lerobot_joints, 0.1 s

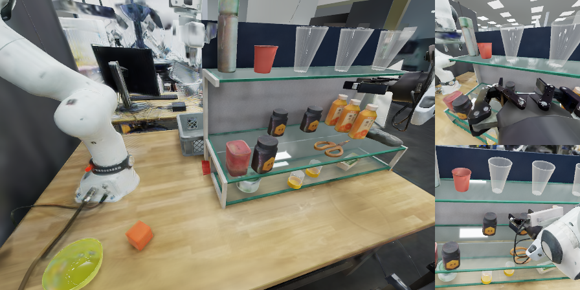R joints -26 -8 18 -148 144 129 24, 602 7 418, 94 33 -12, 33 -94 0, 89. Camera 180 577 537, 80 -25 -55, -28 -96 3
{"j1.pos": -25.7, "j2.pos": -8.4, "j3.pos": 18.1, "j4.pos": -147.9, "j5.pos": 143.9, "j6.pos": 129.5, "j7.pos": 24.1, "grip.pos": 100}

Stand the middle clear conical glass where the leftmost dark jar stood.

{"j1.pos": -27.8, "j2.pos": -8.9, "j3.pos": 15.8, "j4.pos": -139.6, "j5.pos": 136.9, "j6.pos": 139.4, "j7.pos": 33.3, "grip.pos": 100}
